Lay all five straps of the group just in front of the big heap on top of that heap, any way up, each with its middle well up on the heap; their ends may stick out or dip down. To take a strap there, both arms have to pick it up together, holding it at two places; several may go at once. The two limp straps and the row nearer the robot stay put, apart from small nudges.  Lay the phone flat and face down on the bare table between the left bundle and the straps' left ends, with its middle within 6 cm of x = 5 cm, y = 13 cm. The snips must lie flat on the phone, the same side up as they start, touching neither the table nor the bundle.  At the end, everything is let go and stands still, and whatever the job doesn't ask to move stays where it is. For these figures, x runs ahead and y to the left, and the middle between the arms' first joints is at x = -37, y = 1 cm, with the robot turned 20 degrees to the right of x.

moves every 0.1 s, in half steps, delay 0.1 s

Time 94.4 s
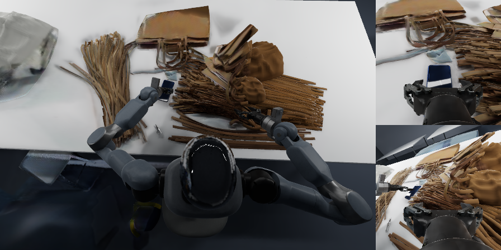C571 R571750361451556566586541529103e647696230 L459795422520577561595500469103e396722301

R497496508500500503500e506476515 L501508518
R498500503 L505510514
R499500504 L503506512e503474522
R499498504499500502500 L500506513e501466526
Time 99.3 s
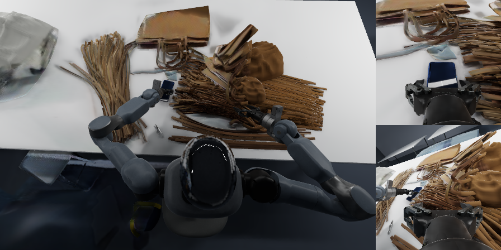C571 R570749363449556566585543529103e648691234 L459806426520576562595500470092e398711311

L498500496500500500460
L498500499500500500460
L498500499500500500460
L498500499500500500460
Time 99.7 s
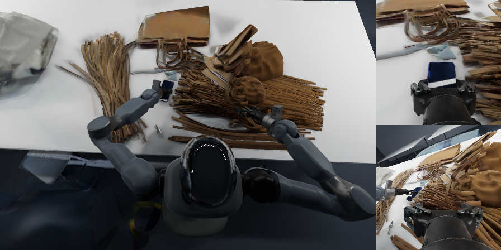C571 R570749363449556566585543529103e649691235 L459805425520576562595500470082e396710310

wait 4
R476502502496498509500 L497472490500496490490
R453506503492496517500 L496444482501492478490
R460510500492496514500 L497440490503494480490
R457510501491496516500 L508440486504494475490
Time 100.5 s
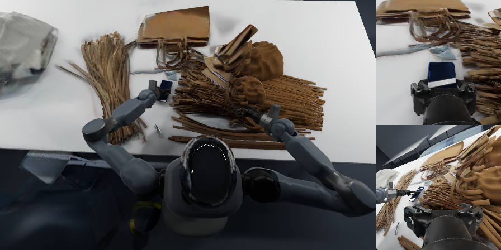C571 R563750364444554563581551529103e650688241 L457799422524574563596491474082e391708305

R445508504490496520500 L512434477503490470490
R436512502489496522500 L512438471503488465490
R437516501488496523500 L527450468503488462490
R437518501488496523500 L530464463503488462490
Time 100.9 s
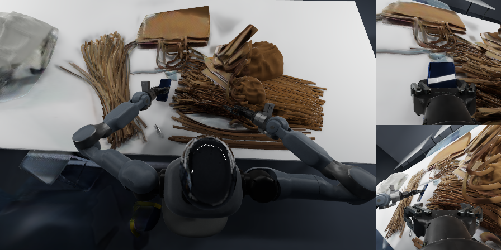C571 R551751365433547558570566527103e651682254 L459788417536566566593468482082e385707296

R439518502487496520500 L529466464503488462490e480514450
R438518499487496520500 L529466464503488462490e483514452
R437516501489496522500 L529466464503488462490
R438518499488494523500 L529466462503488462490
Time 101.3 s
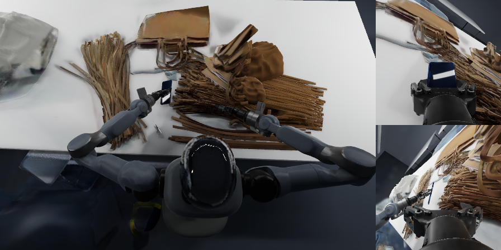C571 R537752365425540552557578523103e649676271 L464782409545554571582444490082e381708287

R437518501488494523500 L527466463503488462490
R438516503489496522500 L527466463503490462490
R436516502489496522500 L527466463503488462490
R437514501489496522500 L526466465503488462490
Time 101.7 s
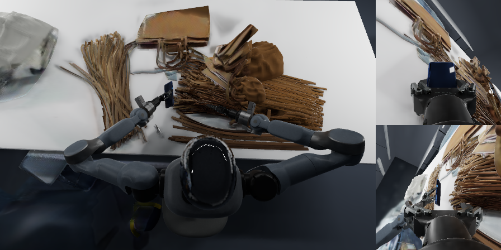C571 R524755366417530546542589518103e644677288 L468776402551539577565424496082e379708280

R438516503489496522500 L529466462503488462490
R438514503488496523500 L527466463503488462490e497518470
R438514503488496523500 L529466462503488462490e499522472
R438514503489496522500 L526468462503488462490
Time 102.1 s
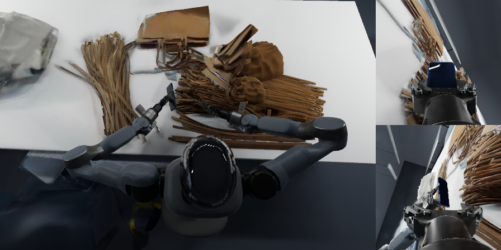C571 R512756366412520542528595512103e638681300 L472771395552526581546411499082e378710275

R438514503489496522500 L529466462503488462490
R442514504490496520500 L528468466503490465490
R452512504491496516500 L527472470503492470490
R462510504492498514500 L520476477501492476490
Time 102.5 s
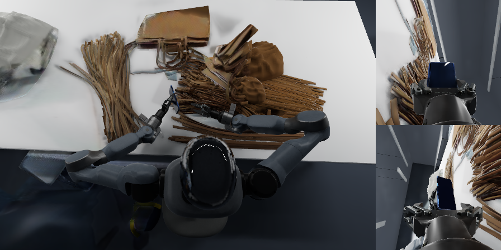C571 R500758367408509539513599506103e630689310 L476766388549512586523403501082e379714271

R479506502496498509500 L514482488502496487490
R483508500495498506500 L514484491503498490490
R483504502497498508500 L510484493502496487490
R478502499497498508500 L513484490502496487490
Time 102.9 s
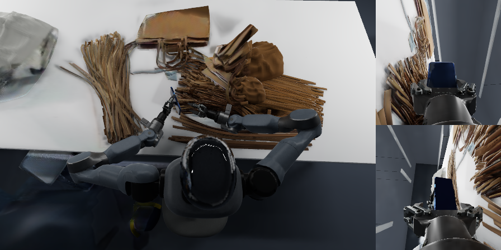C571 R495759367407504537506600503103e626694314 L478763385547507588512401501082e379716270

R484506501 L510484493503498490490
R487502500498500503500 L509486494502498491490
R489502502496500505500 L508486496502498491490e505518486
R487502500496498505500 L509486494502498491490e506520485
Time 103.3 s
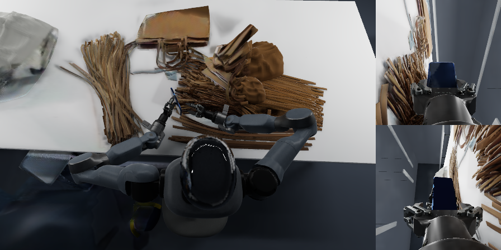C571 R492759367407502537502600501103e624696316 L479762383545503589506400501082e380718269

R488504499498498506500e485504514 L508488493502498491490
R492502501 L508488496503498492490
R497506500 L506490499
L504492501
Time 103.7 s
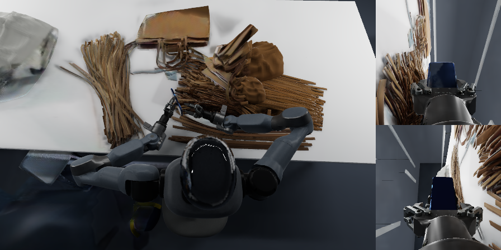C571 R489760367407499536499600500103e621698318 L480761382544501590501400500082e381720267

L500492503
L502492504
L503492502
L503494502
L502496501
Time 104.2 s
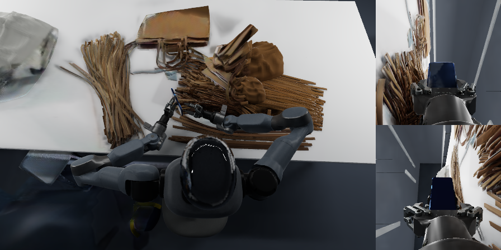C571 R489760367407499536499600500103e621698318 L481761382544500590501400500082e381721268

hold
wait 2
R486502505
R477502508
R474500508
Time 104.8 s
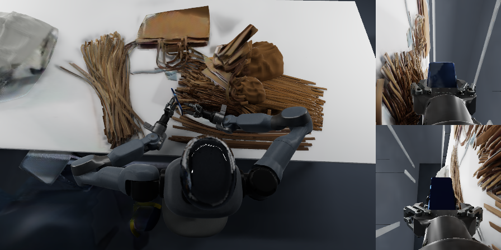C571 R488760368407499536499600500103e620698319 L481760382544500590501400500082e381721268

R485502506
R488502506500500500495
R488502506500500500495
R485502504
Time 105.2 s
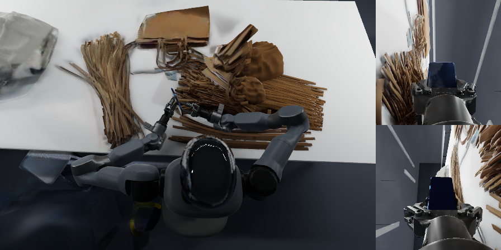C571 R484760370407499536499600500100e617699321 L481760382544500590501400500082e381721268

R486502505
R486502505
R486500505
R492502501
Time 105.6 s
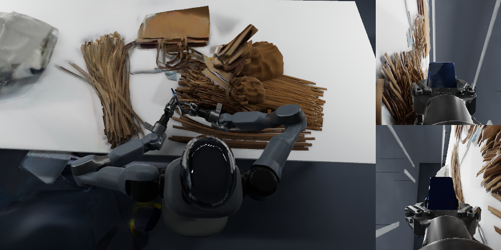C571 R482761370407499536499600500099e616700322 L481760382544500590501400500082e381721268

R497500500500500500460
R500500500500500500460
R500500500499500502460
R500500500499500502460
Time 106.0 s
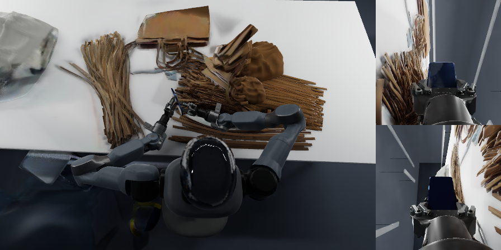C571 R481761371407499536499600500082e615700322 L481760382544500590501400500082e381721268

R500500500500500500460
R500500500500500500460
hold
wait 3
L498498499500500500518
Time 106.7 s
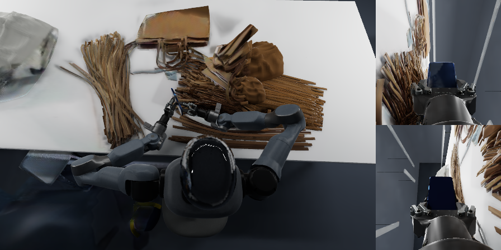C571 R481761371407499536499600500082e615700322 L481760382544500590501400500082e381721267

L495500496500500500518
L481500478495502506519
L465510464488502513508
R504504495506500492490 L460518453483502520500
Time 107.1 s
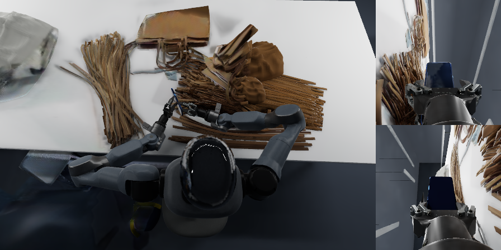C571 R481761370407499536499600500082e615700322 L478759380545502589503400500101e379717266

R508510489511498486490 L467522451480504523500
R513512480517494478490 L473528452478504526493
R515516476520492470490 L478530456478504529493e484440475
R515514476521492468490 L481528458478506529490
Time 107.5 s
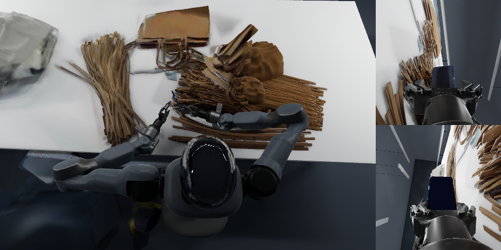C571 R484765368406509534513599508082e617696322 L472763371545521587520403513099e374702261

R515512476522492471490e512460497 L478530459477504528494
R516514475522494471490e510462497 L478528459478504529492
R516516475522494471490 L480526460478504529494
R514514471522492471490 L477526460478504529491
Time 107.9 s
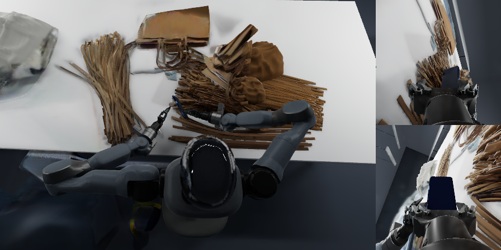C571 R487769364409525532534591524082e619687322 L468768363542542580540412526089e372692258

R516516475522492471490 L478524459478506529494
R515516474520492470490 L478526459478506529492
R515516474521492468490 L477526460478504529494
R513514472523492470490 L477526460478504529492
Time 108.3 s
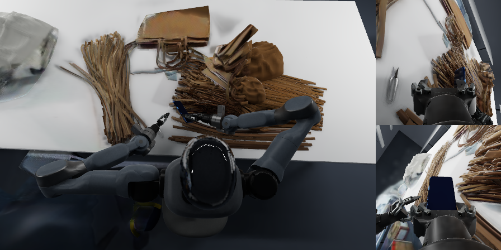C571 R492774359415540533551577538082e617679323 L464773355534562571558427536079e372686257

R513514472522492471490 L477524460480504527494
R513516472522492471490 L476524462480504527492
R515516474522492471490e476470512 L479524462478504529494
R514516471520492470490e473474512 L479524462478504529492
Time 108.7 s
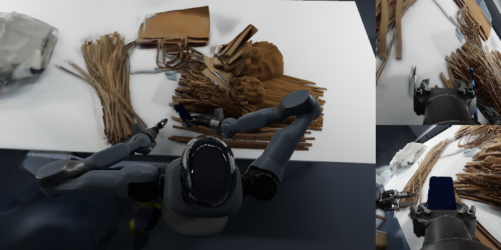C571 R496779354425555537565554554082e611670326 L459779347520579558574449544069e372689258

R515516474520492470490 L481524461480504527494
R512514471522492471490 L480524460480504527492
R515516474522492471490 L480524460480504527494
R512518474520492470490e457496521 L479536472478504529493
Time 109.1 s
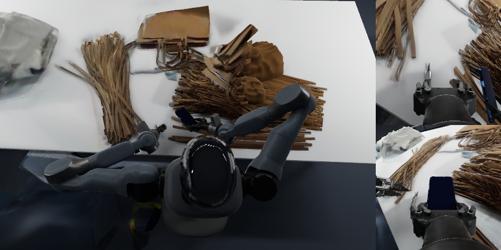C571 R499784349436564543572530563082e603666330 L455783339505589546584472546059e374699263

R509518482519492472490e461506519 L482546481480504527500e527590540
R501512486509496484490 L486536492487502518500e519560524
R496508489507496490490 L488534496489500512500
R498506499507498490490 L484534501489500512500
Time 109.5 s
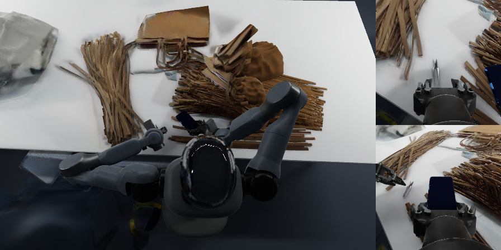C571 R501787347445569547573512567082e596666333 L453789337494593537588488545055e377712270

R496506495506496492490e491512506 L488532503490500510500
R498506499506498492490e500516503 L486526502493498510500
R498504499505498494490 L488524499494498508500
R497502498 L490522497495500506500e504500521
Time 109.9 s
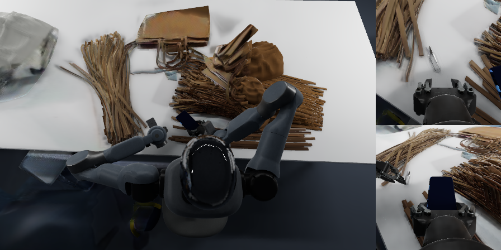C571 R501788347448570549573506568082e594667334 L453793338489594534589494546055e380716273

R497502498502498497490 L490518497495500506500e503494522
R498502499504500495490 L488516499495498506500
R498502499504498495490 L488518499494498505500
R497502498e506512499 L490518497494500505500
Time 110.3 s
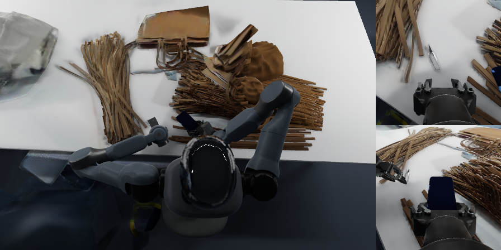C571 R501789347450571550572502569082e592668335 L452796339487594532589497545055e381717276

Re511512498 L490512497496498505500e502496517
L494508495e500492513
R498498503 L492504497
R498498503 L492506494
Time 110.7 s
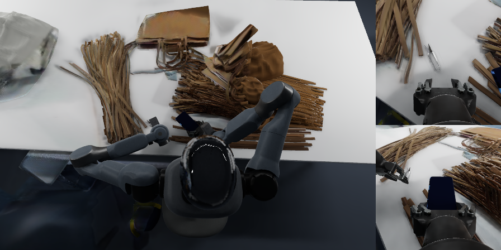C571 R501789346450571550572502570082e593669335 L452797339486594531589499545055e381716279

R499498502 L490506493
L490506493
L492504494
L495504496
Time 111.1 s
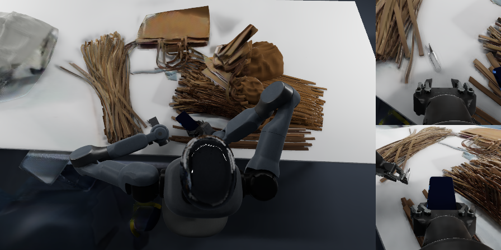C571 R501789347450571550572502570082e593669335 L451798339485594531589499545055e381716279

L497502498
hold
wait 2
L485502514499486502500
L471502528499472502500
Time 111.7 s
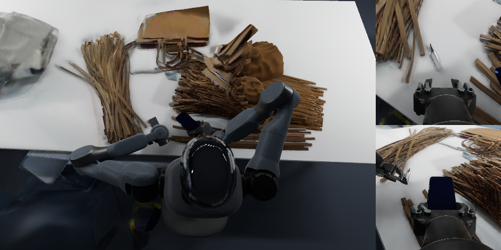C571 R501789347450571550572501570082e593669335 L450798339484594529588500547055e382716279

L468502543503466500500
L467502545503466500500
L467502541500468500494
L471500538502472501494
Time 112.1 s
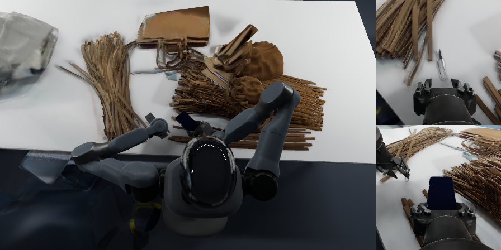C571 R501789347450571550572502570082e593669335 L443799346477594524573501568054e383716284

L478500529502480501500
L484504521500486500500
L488506519500490500500
L490508517500492500500e501480518
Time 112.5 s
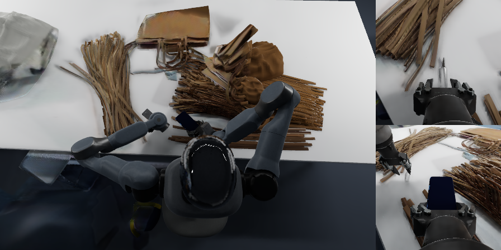C571 R501789347450571550572502570082e593669335 L439800350474594521564501577050e383713288

L495504514e500474520
L493504512502498501493
L494508508503498500493
L495510506503500500495
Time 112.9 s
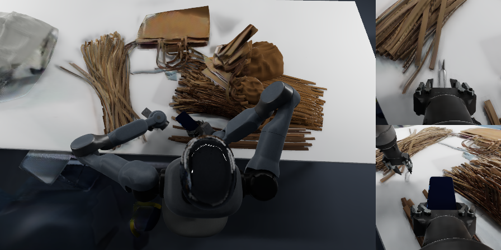C571 R501789347450571550572502570082e593669335 L438802352474594521562500578044e384710290

L495510504e499482512
L495510504e501478516
L494502508500500500460
L498500506500500500460
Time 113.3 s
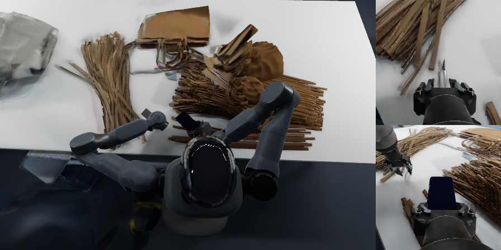C571 R501789347450571550572502570082e593669335 L437804352474594520562500578032e383708291

L499498504502500501469
L502498504502500501488
L503498502500500500487
L505498504500500500487
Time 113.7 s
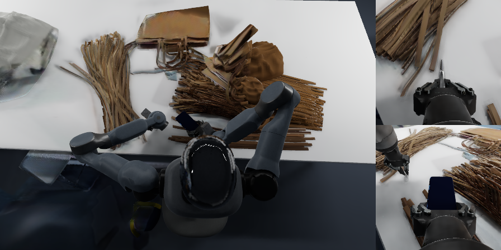C571 R501789347450571550572502570082e593669335 L437804352473594520562501578014e383708292

L502498504
hold
hold
hold
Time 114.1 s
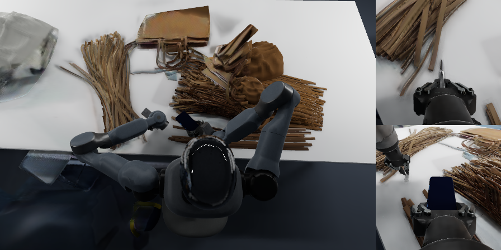C571 R501789347450571550572502570082e593669335 L437804352473594520562501578014e383707291

hold
L490472507500514500490
L479444512500528500490
L479446512501522498490
R494500501 L484448511501524498490
R487502500 L480442513500532500490
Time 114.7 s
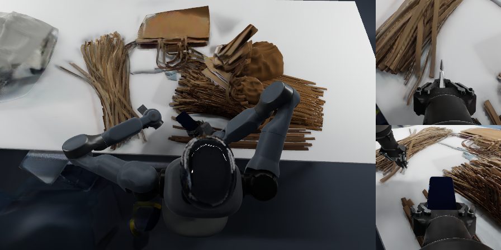C571 R501789347450571550572502570082e593669335 L434795354477594524573501568014e380702287

R490502500e504518501 L484456511503520500490
R469506502e492532507 L491468508501522498490
R446510505 L491468508498532499490
R426512502 L485468514500530500490
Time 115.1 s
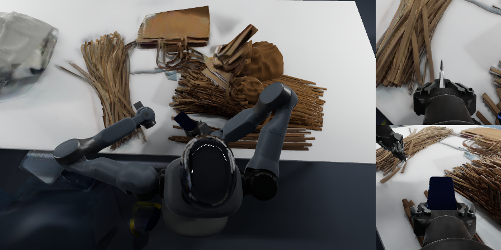C571 R496790347450571550572501569082e592673336 L431787357482594528585501552014e376697280

R428514503e462558514 L493478512500528500490
R432512504e476564509 L496486509500524500490
R432512504 L494486511500522500490
R428512503 L492486511500524500490
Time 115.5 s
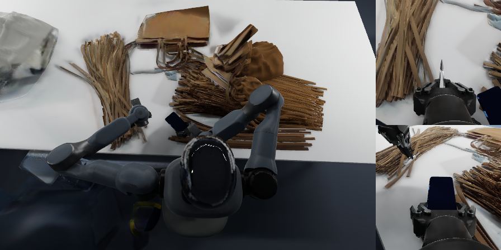C571 R482792347450571550572501570082e584683339 L430783359488594531594501534014e374693275

R430512503e459554505 L492486511502524501490
R432512504e464560501 L490486510500522500490
R431514506 L493488510500524500490
R432512504 L490486513502522501490
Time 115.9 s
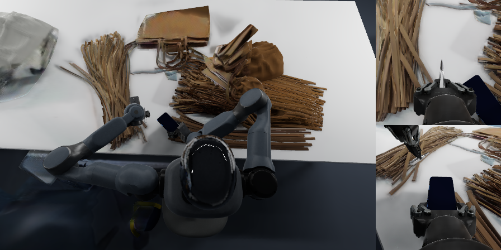C571 R466795347450571550572502570082e574693340 L429780362495594533599501514014e373691271

R445516507 L491492508500522500490
R458520506e472542494 L491492508500520500490
R466518505e480542493 L488494506500516500490
R474514505 L492496504500512500490
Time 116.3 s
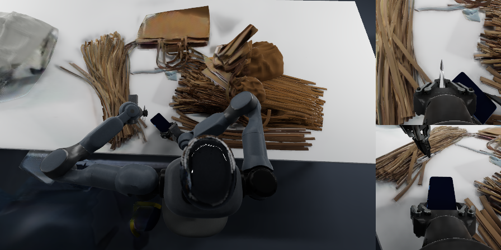C571 R457798347450571550572502570082e567699340 L428778363500594534600500499014e373688269

R479512504 L490498503500510500490
R484512505 L490500503500510500490
R488512503 L488496506500510500490
R489512502 L489496504500508500490
